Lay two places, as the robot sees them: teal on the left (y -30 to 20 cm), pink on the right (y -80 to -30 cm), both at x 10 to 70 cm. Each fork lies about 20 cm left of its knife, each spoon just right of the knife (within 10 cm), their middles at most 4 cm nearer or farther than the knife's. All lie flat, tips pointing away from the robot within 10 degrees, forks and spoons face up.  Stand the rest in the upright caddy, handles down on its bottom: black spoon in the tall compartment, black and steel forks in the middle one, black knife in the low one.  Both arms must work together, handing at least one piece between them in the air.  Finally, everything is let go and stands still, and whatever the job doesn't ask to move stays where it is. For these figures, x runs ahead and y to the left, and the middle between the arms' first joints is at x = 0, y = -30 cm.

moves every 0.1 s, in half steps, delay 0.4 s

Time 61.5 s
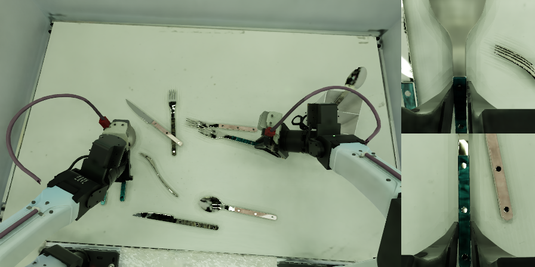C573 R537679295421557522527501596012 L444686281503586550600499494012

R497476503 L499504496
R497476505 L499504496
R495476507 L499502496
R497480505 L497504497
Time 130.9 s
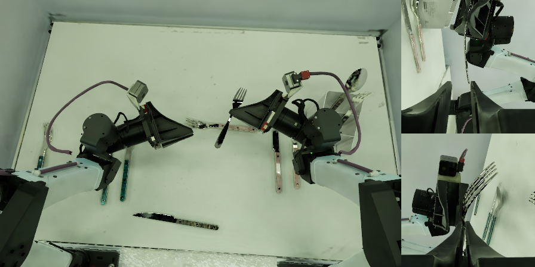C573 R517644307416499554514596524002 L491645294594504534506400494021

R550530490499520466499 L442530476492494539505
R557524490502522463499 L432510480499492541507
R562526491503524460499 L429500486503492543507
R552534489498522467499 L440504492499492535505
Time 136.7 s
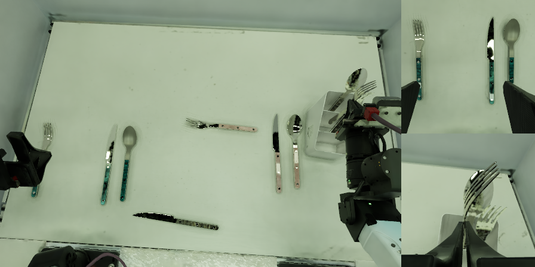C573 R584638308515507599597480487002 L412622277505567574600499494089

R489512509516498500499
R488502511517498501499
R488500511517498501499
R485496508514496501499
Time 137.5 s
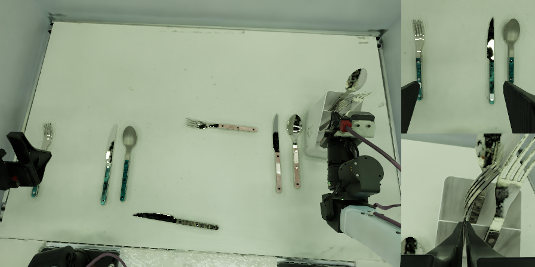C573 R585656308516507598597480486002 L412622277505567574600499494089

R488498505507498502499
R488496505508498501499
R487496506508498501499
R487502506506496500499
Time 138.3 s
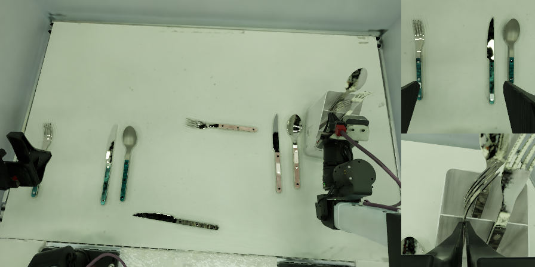C573 R584659309516504599597480485002 L412622277505567574600499494089

R488492505
R488492505
R488492505
R490494504
R493496504
R497498503
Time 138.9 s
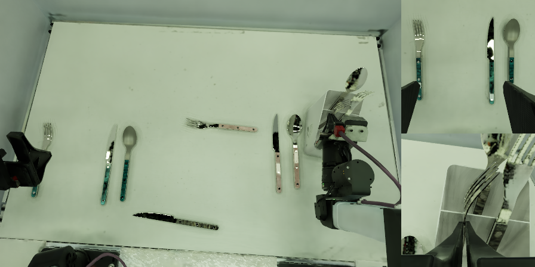C573 R584660309516503599597480485002 L412622277505567574600499494089

hold
hold
hold
R498498501501500502514
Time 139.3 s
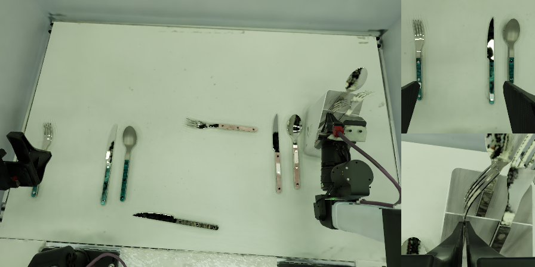C573 R583659309515502599597480486002 L412622277505567574600499494089

R498498501501500502513
R498498501500500500511
hold
hold
hold
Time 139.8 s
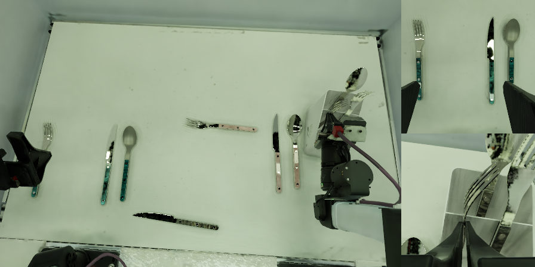C573 R583659309515502599597480486008 L412622277505567574600499494089

R497482479
R493464456
R474464443490492495500
R458476441481482490500
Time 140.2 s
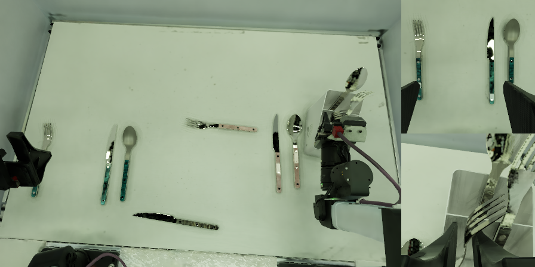C573 R583659309514501599597480486014 L412622277505567574600499494089

R443522454463474485504
R437564462447468480500
R430590466439464476506
R428592470439460473500
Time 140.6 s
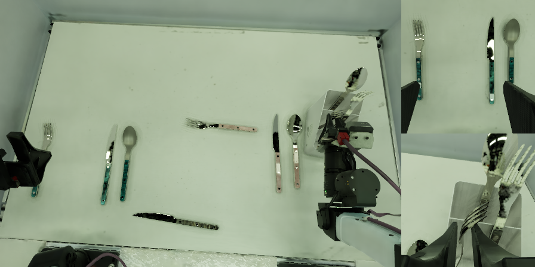C573 R580649305512497599597480488014 L412622277505567574600499494089

R425572475445460474505
R423556479449458473500
R419552483452458473505
R417552485452458473500
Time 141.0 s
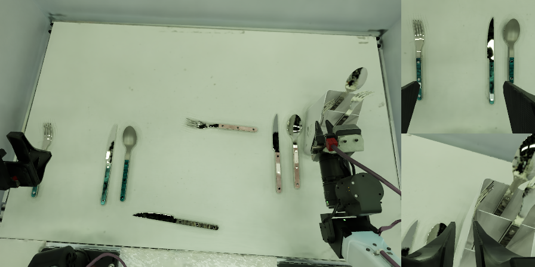C573 R571650300498511599596472505019 L412622277505567574600499494089

R419554489452460473505
R421556492451460471500
R434554492451460471500
R445548492452460473500
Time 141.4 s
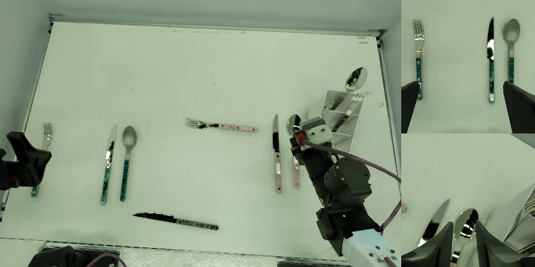C573 R558655299480531593589465530024 L412622277505567574600499494089

R452544491452460473505
R451542490452458473505
R446542487452456473506
R444542485452454473500
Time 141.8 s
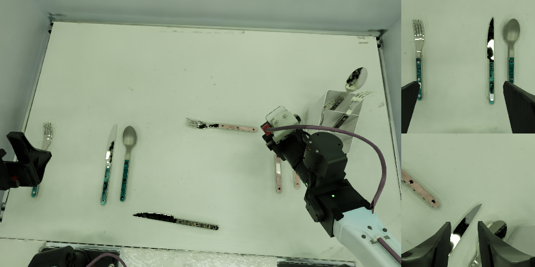C573 R545659301468550580576464554028 L412622277505567574600499494089

R447542485451454474505
R447540485451454474500
R449540484451454474505
R450538480451456474500
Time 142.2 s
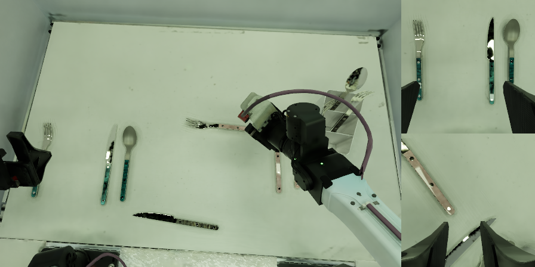C573 R536662305461567563561467572034 L412622277505567574600499494089

R469532471459466480500
R478530466462470481500
R487526464463474482500
R480520475466474485500
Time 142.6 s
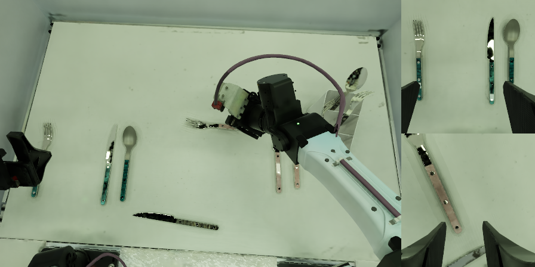C573 R526665310459581542541475588039 L412622277505567574600499494089

R480520475470476487500
R492518464472482490500
R498514462474486491500
R498510467476486491500
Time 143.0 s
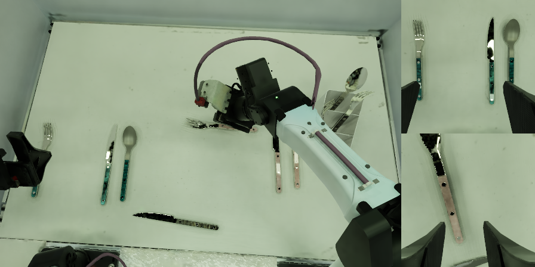C573 R520668312461588527528483595040 L412622277505567574600499494089

R493508474476486491500
R492512475476484491500
R492516470475484490500
R498514467478488493500
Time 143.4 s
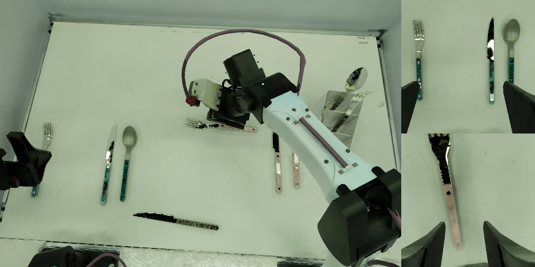C573 R517669312463591518520489597040 L412622277505567574600499494089

R504510465479490494500
R508506464483494496500
R508504469485494498500
R507504472486496499500
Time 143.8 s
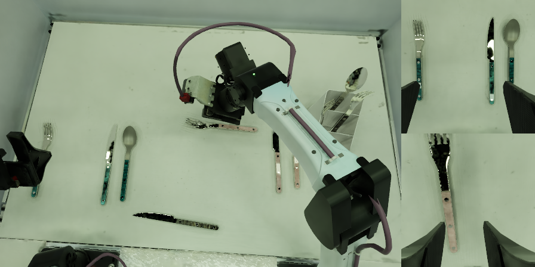C573 R514670314465593513515492599040 L412622277505567574600499494089

R507504472486496499500
R506504476487496498500
R505504482490498498500
R505504490493498498500
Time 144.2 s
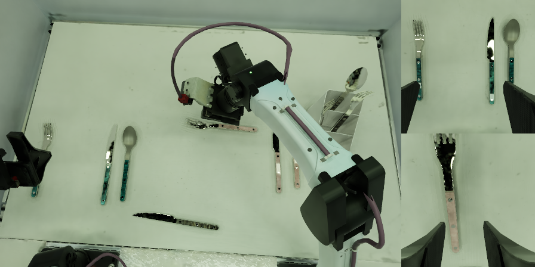C573 R514670313466594510513495599040 L412622277505567574600499494089

R503504495
hold
hold
hold
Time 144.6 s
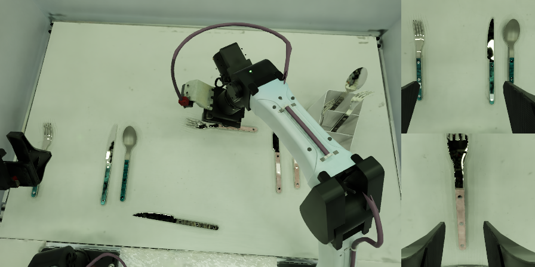C573 R514671310466594504511499599040 L412622277505567574600499494089

R501498504
hold
R498516501
R498532501
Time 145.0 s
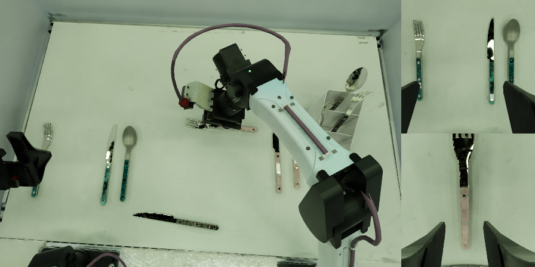C573 R514671309467594502511501599040 L412622277505567574600499494089

R497548500
R499560498
R500552500
R497546503
R498540504
R498538501
R500538500
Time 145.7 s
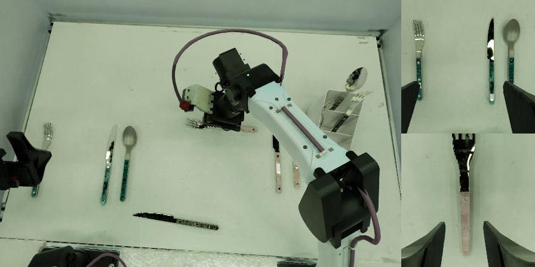C573 R515675309467594502511502599040 L412622277505567574600499494089

R499538498
R500536497
R500534497
R500534497
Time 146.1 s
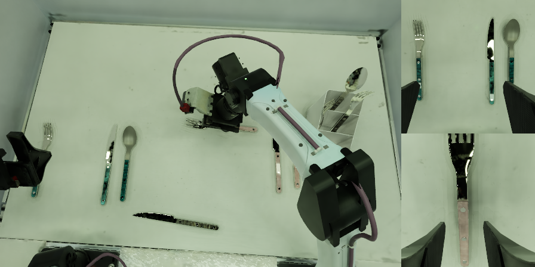C573 R514679309467594503511501599040 L412622277505567574600499494089

R500528497
R502524496
R502520496
R503518495
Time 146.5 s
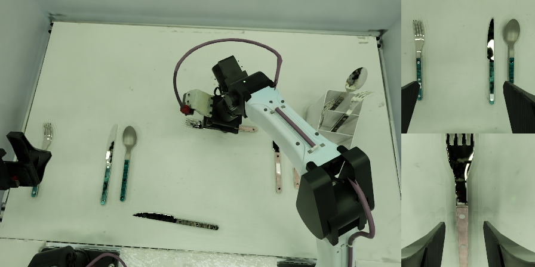C573 R514682309467594503511501599040 L412622277505567574600499494089

R503518495
R502518493
R502514496
R500506500
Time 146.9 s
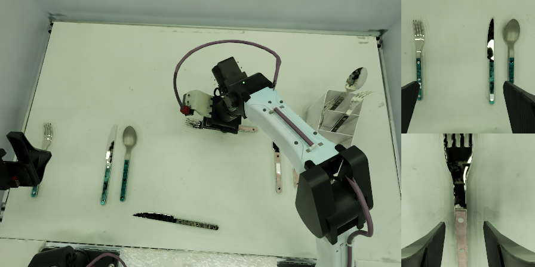C573 R514683310466594503511500599040 L412622277505567574600499494089

R498502501
hold
hold
hold
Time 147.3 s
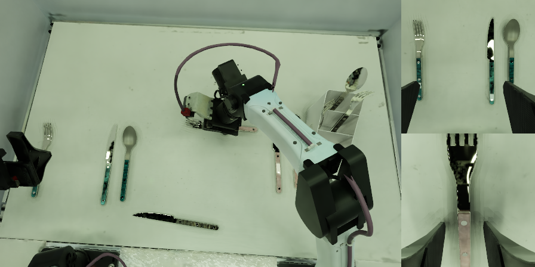C573 R514685309467594503511501599040 L412622277505567574600499494089

hold
hold
R502500499500500500460
R502500499500500500460
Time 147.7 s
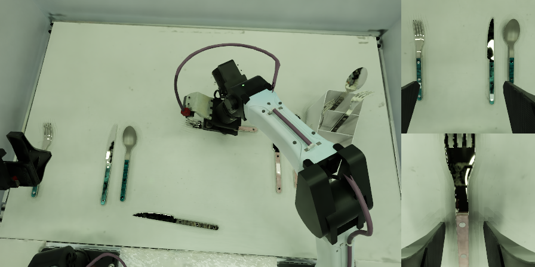C573 R514686309466594503511500599040 L412622277505567574600499494089

R502500499500500500474
R500498500500500500489
R500498500500500500489
R500498500500500500489
R500480500
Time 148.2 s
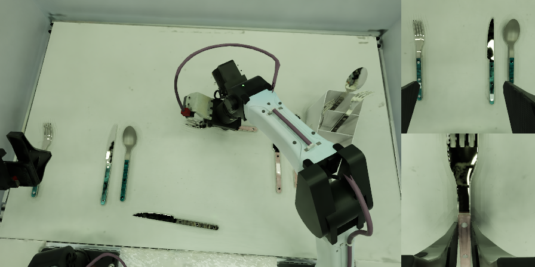C573 R514686309466594503511501599012 L412622277505567574600499494089

R500462500
R500432500
R500404500
R498408504
R498426504
R502448496
R502452499
R497452505507500502490
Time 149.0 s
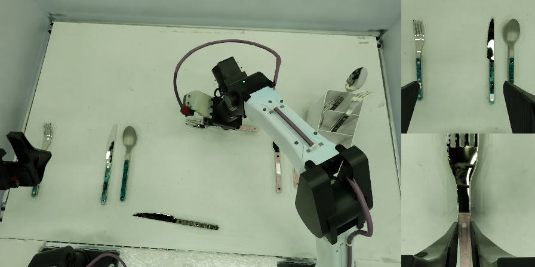C573 R514682309467594502511502599012 L412622277505567574600499494089

R497452508508500503490
R495454510508500503490
R495462510508500503490
R497478505
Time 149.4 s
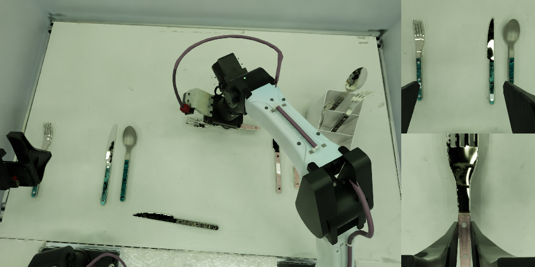C573 R515680308468595500511504599012 L412622277505567574600499494089

hold
R500510497
R500514497
R500512497
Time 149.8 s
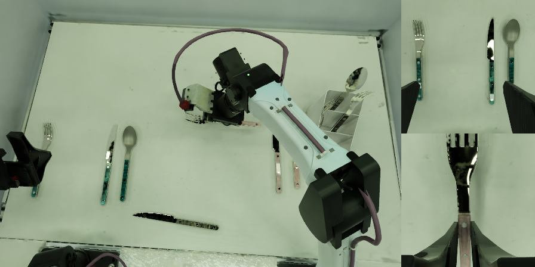C573 R514673309466594503511500599012 L412622277505567574600499494089

R502512499
R502512499
R502512499
R502512499
R502512499
R502512499
R499512493497516500490
R494512487497532500490
R491510481497546500490
R487498485503554500490
R483478493508558503490
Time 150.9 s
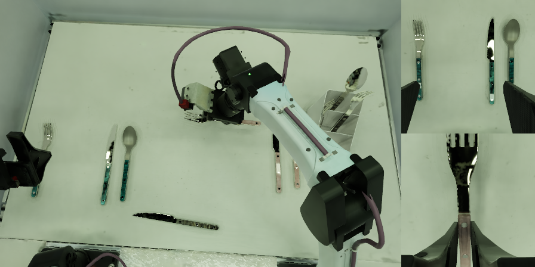C573 R514672309466594504511500599012 L412622277505567574600499494089

R483462502514560507490
R483458505517562507490
R483462505515562505490
R483468502512562505490
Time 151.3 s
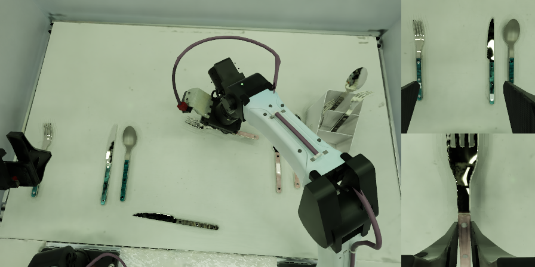C573 R514679304471596503529506595012 L412622277505567574600499494089

R483472499512562505490
R486474496512564505490
R487472498512564505490
R486468502514564507490
